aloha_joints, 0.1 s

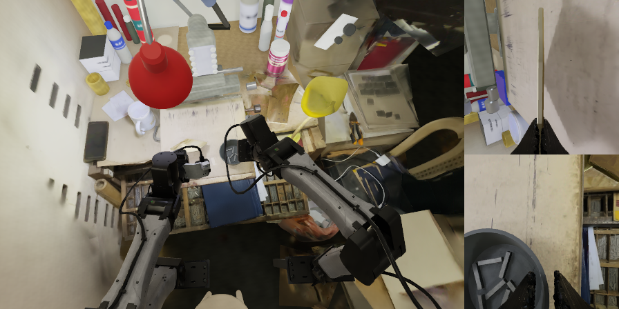R joints 32 97 77 -37 3 27, 370 -7 145, 48 24 -84, 12 -97 -21, 16. L joints -6 65 36 -3 -2 85, 358 198 157, 84 -6 -54, -54 -2 -84, 3. Camera 50 51 842, 40 -2 -92, -4 -100 0
[-0.105, 1.139, 0.634, -0.056, -0.039, 1.492, 0.03, 0.562, 1.688, 1.342, -0.654, 0.053, 0.476, 0.17]

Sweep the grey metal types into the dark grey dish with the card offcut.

[-0.075, 1.157, 0.600, 0.008, 0.031, 1.593, 0.00, 0.565, 1.662, 1.414, -0.759, 0.063, 0.482, 0.20]
